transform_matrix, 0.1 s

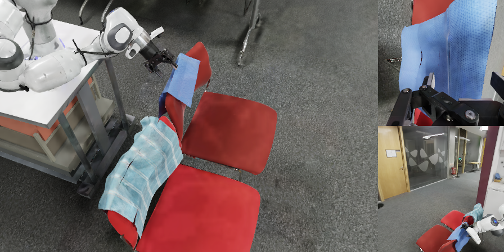R 511 130 760, 67 2 -74, 74 10 67, 88. Camera 938 -782 1705, -21 56 -80, 94 35 0
matrix: -0.090 0.738 0.668 0.511 0.995 0.102 0.021 0.130 -0.053 0.667 -0.744 0.760; gripper: 0.088

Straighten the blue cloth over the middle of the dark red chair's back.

matrix: -0.082 0.739 0.668 0.488 0.995 0.097 0.016 0.123 -0.053 0.666 -0.744 0.749
